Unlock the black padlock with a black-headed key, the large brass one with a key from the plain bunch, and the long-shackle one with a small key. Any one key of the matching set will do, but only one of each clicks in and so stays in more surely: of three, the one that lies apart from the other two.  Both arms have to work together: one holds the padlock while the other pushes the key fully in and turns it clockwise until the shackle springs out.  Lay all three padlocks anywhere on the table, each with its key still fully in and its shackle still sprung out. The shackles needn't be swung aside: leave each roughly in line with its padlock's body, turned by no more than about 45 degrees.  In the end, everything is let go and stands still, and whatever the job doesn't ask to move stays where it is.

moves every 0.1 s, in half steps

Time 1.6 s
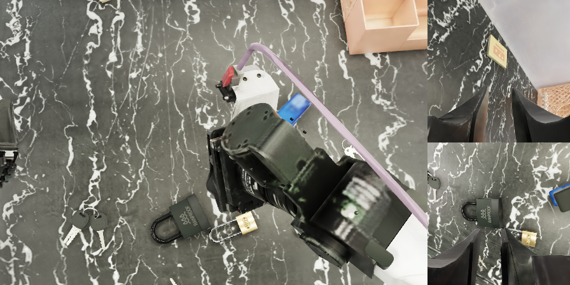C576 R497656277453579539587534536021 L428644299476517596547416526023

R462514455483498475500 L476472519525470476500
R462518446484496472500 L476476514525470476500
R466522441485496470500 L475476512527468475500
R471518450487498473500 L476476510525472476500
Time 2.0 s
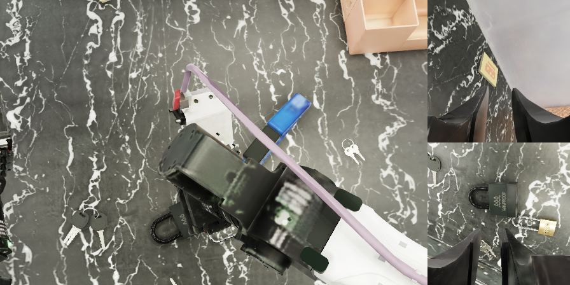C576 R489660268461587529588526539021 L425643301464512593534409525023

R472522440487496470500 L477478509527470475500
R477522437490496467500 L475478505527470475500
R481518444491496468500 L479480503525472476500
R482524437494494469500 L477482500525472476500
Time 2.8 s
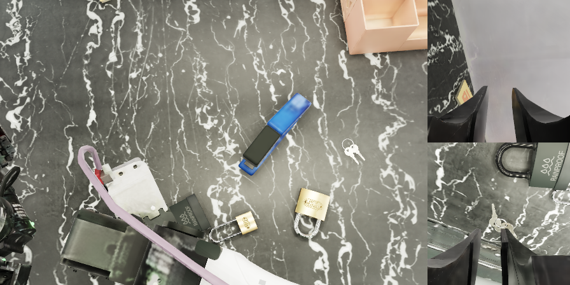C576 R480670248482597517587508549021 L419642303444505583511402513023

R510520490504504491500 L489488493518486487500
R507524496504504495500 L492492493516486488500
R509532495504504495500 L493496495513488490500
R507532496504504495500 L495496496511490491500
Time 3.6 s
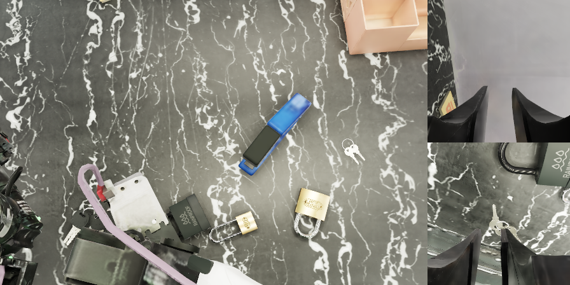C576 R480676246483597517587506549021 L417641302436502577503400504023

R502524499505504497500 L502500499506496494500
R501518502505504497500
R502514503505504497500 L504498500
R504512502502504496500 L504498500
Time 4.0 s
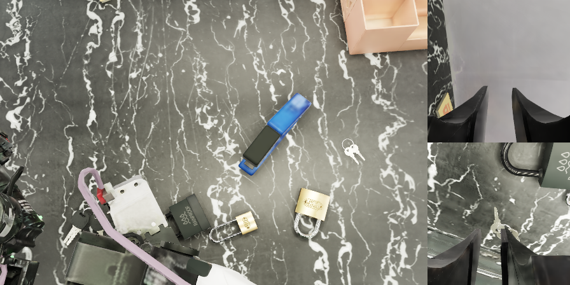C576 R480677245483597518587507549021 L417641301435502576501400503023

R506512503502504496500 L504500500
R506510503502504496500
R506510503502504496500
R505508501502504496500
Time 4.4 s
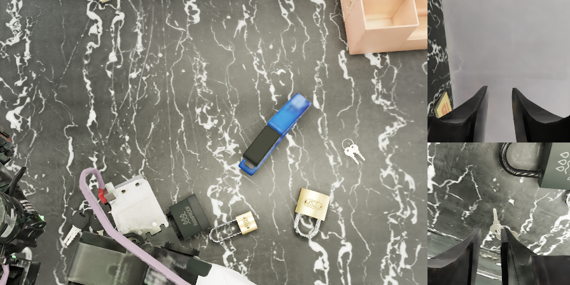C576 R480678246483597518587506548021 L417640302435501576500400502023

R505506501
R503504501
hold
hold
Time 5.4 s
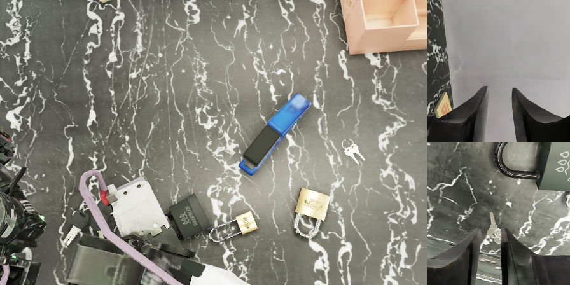C576 R481680245486597519588503548021 L417641301435501576500400502023

R500514496500488496500
R501510497498488497500
R499510498498486497500
R498512497498486497500
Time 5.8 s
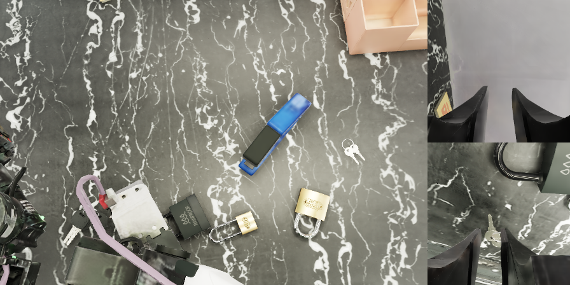C576 R481683245488598518586501550021 L417641301435501576500400502023

R498512497498486497500
R496510498499488498500
R494506497497490499500
R492506498497492499500
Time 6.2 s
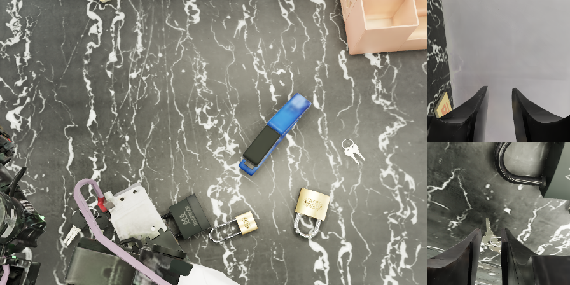C576 R482685245490598517585499552021 L417641301435501576500400502023

R495508499497492499500
R493506500497494499500
R490502499498494501500
R490502499498494501500
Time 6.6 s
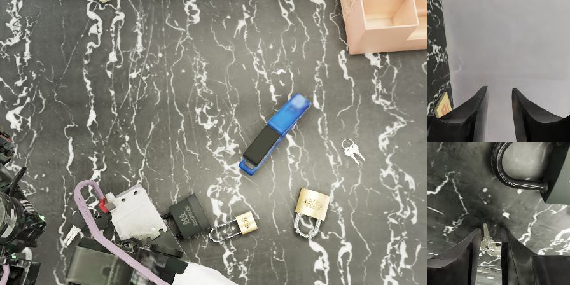C576 R482687244493598517585497553021 L417641301435501576500400502023

R488504500498494501500
R488504500498494501500
R500500500500500500500
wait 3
R500500500500500500480
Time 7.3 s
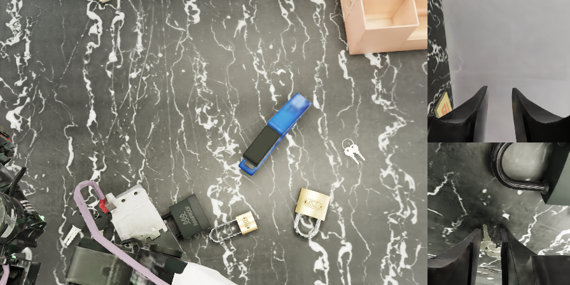C576 R482688244493598517585497553017 L417641301435501576500400502023

R500500500500500500480
R500500500500500500488
hold
hold
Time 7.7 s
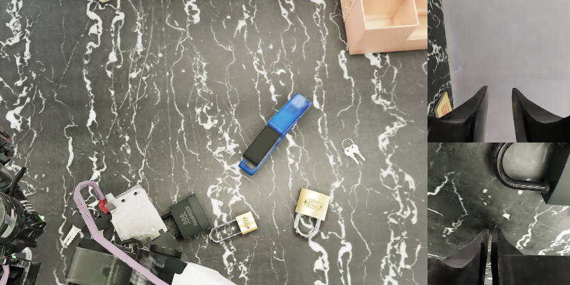C576 R482688244493598517585497553005 L417641301435501576500400502023

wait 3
R501470502
R499440503
R499434503
R501412513501504502496
R511400523501508502496
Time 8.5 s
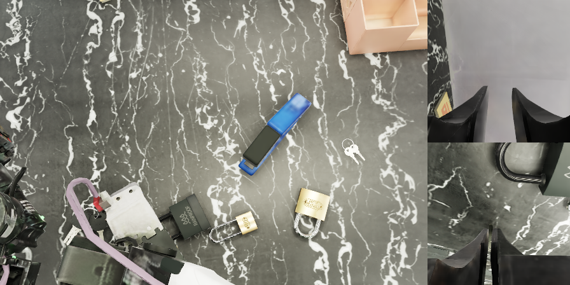C576 R481683245494598517585496553005 L417641301435501576500400502023

R516406523501510502496
R529406541500518504496
R543408558501526506496
R554408573501534506496
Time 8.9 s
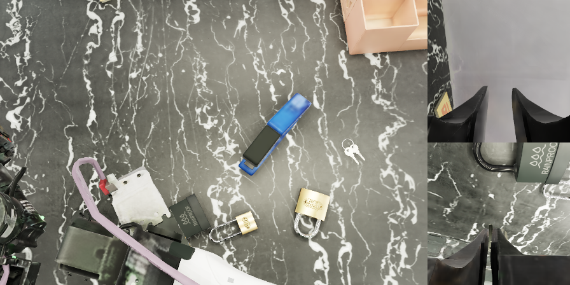C576 R485675249497599516588495546005 L417641301435501576500400502023

R556412576502536508496
R559416574502538508496
R559424570504536507496
R564428567504538507496 L530504503498508501500
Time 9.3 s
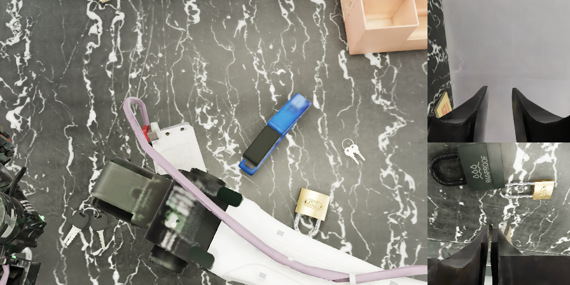C576 R494669261499599517595496530005 L417641301435501576500400502023

R568430562504538507496 L560508507498516501500
R569432559504538507496 L582510510498524501500
R575436554504538507496 L587510507500524500500
R582440549503538505496 L585504504503524501500
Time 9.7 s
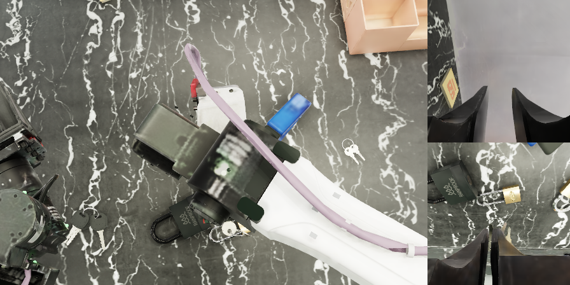C576 R502662270500598519599498512005 L430644302446503584502400505023

R582446542502538503496 L584500502506524499500
R587450538501538502496 L585498499506524499500
R588452532501538502496 L585498495505524497500
R588454528501538502496 L586498492505524497500
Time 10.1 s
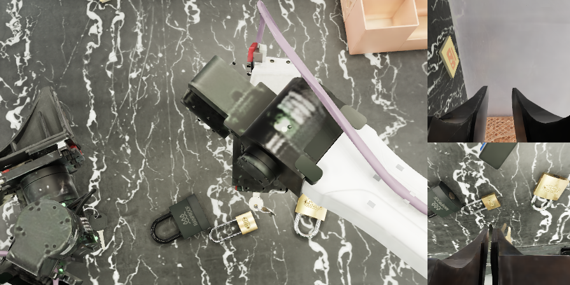C576 R513658278502598519600499493005 L444646302458503591502400505023

R567462516503528501496 L585498487505524497500
R543468503503516501496 L586498485505524497500
R524478493500506500496 L583498484505524497500
R516482491 L584496481507524496500
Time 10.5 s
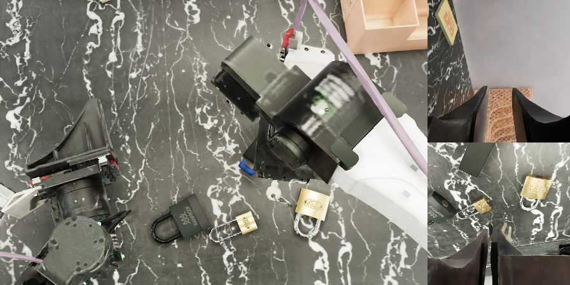C576 R518656280504598520599499485005 L459648299471503596503400505023

R516482491 L584498477505524497500
R515482494 L583496475505524497500
R513482495 L582494471504524495500
R510484497 L581494469506524494500
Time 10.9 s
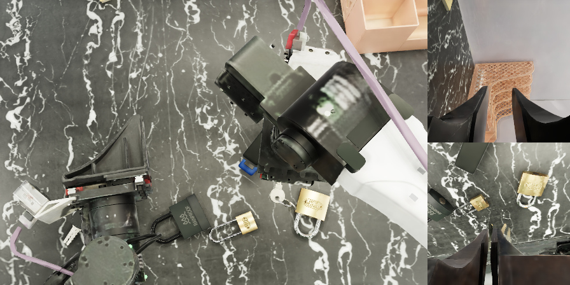C576 R519654279504598519599499485005 L472650294485504599504400504023

R506490499 L580496467504524495500
L580496463506524494500
L578492459506524494500
R497502502 L576492460505524493500
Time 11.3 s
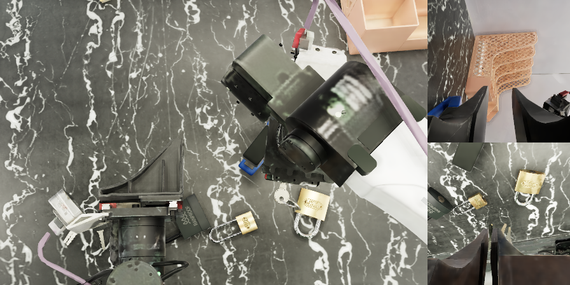C576 R520653279504598520599499484005 L485652287499504600505400504023

R497502502 L573492455505524493500
R497502502 L574492452505524493500
R497502502 L573492451505524493500
R497502502 L571494447505524493500
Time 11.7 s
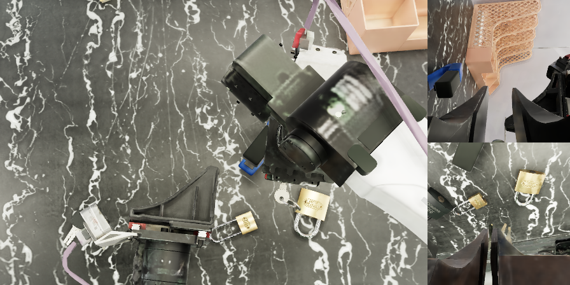C576 R520653279504598520599499484005 L496654278513504599506400503023

R497502502 L564492451505522493500
L557490455505520493500
L548486463503516494500
L543484475502514492500
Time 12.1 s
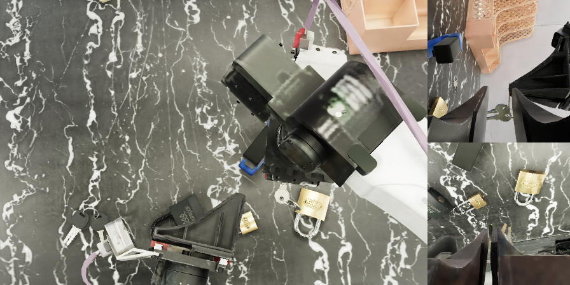C576 R520653279504598520599499484005 L504655270523504597506400503023

L540484486502512492500
L538486494502512492500
L536488495503510494500
L535486493502510492500
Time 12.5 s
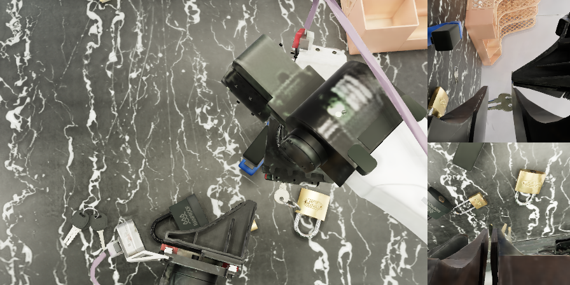C576 R520653278504598519599499484005 L507657269527504596507400503023

L535482493504510491500
L535478496504510491500
L533480497504510491500
L529480497504508491500
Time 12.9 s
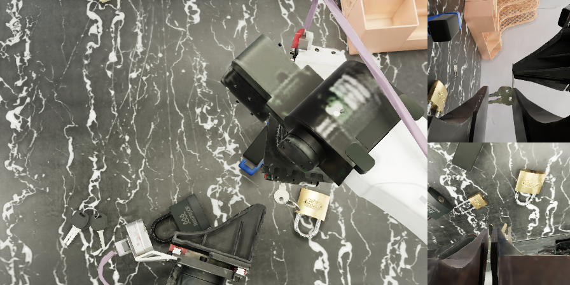C576 R520653279504598519599499484005 L510657268531504595506400503023

L524480498504506491500
L519478501502504492500
L517476502502504492500
L515476503502504492500
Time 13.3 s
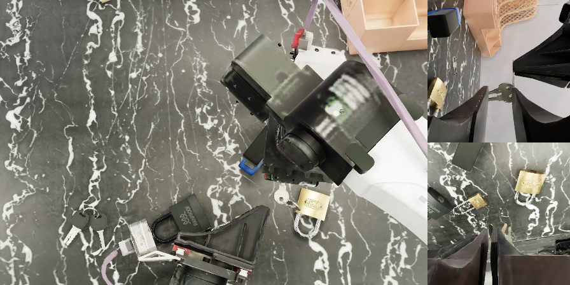C576 R520653279504598519599499484005 L511657267532504595506400502023

L513478502502504492500
L511480503503502494500
L505486501
L503488501
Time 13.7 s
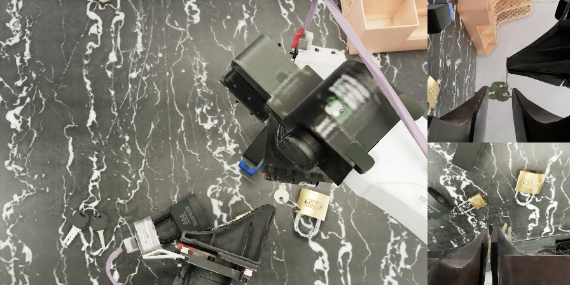C576 R520653279504598519599499484005 L513655267533503594504400502023

L500492500
L498494501
L498494501
L498496501
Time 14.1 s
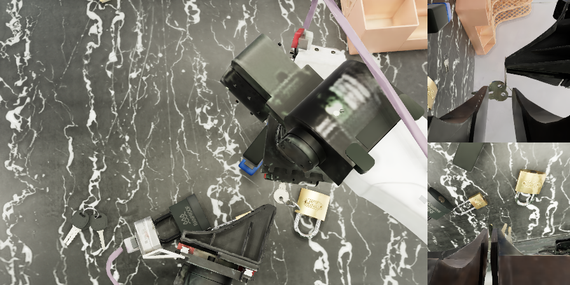C576 R520653279504598519599499484005 L513655267533502594503400501023

hold
hold
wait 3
L503498505
L508496509
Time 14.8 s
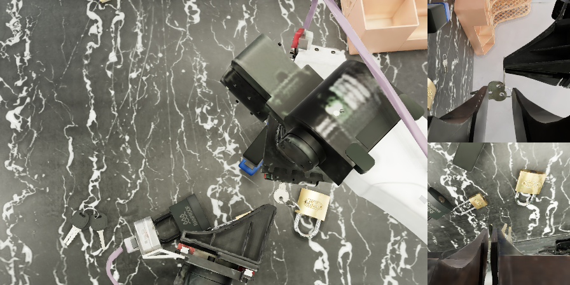C576 R520653279504598519599499484005 L513654267533502594503400501023

L509496511
L510500513
L505508516
L503512517
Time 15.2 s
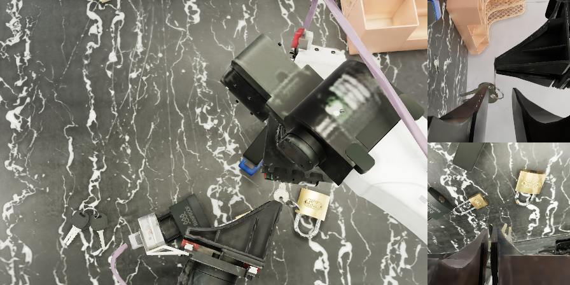C576 R520653279504598519599499484005 L515652269534500594500400500023

L503514517497500506500
L505518516497500506500
L506520518497500506500
L504522519497500506500
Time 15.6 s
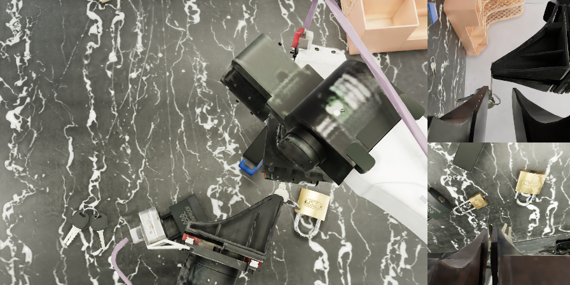C576 R520653279504598519599499484005 L515651270534499594499400499023

L505522516497500506500
L503520512495500507500
L502520508495500507500
L501522506495500507500
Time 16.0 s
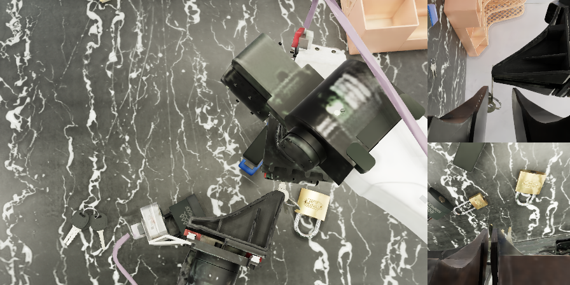C576 R520653279504598519599499484005 L515651271534500594500400500023

L500520504497500506478
L500518504497498506478
L500514504498498504486
L500504504
